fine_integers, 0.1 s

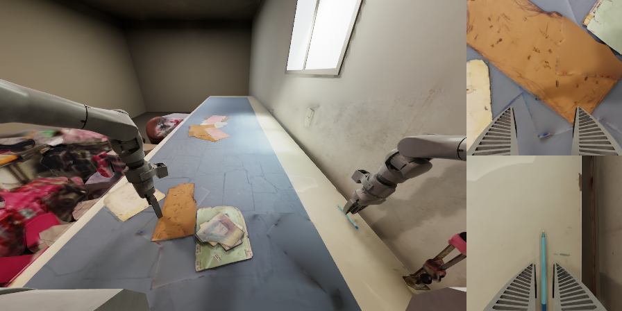R 344 -535 34, 21 0 -98, 4 -100 0, 27. L 321 376 81, 0 -1 -100, -69 -72 0, 94. Base. Camera -120 25 611, 87 0 -50, 0 -100 0
34404,-53536,3446,-31239,-643,-3257,2716,32098,37618,8071,29126,-11633,69,9436,0,0,0

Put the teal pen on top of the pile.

34505,-53472,2870,-31211,-503,-3275,2714,32086,37620,8078,29121,-11638,55,9568,2,3,5
